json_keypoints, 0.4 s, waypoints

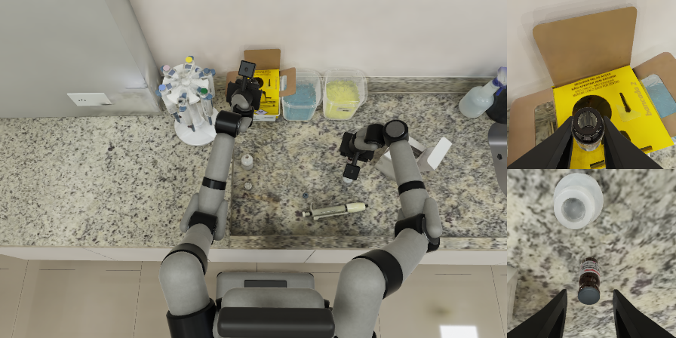R 500 -276 60, 5 -3 -100, 30 95 -1, 39. L 679 52 203, 82 -26 -51, -30 -95 1, 25. Camera 15 27 1242, 35 2 -94, 1 -100 -1
{"right": {"points": [493.2, -272.6, 179.7, 490.8, -303.9, 60.2, 508.5, -248.0, 59.6]}, "left": {"points": [581.0, 83.3, 264.6, 672.4, 30.2, 203.6, 686.1, 72.8, 203.3]}}

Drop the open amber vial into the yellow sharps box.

{"right": {"points": [492.9, -272.5, 178.6, 490.5, -302.8, 59.1, 507.8, -248.6, 58.5]}, "left": {"points": [606.6, 74.5, 252.0, 700.2, 25.3, 192.6, 711.0, 57.8, 192.6]}}
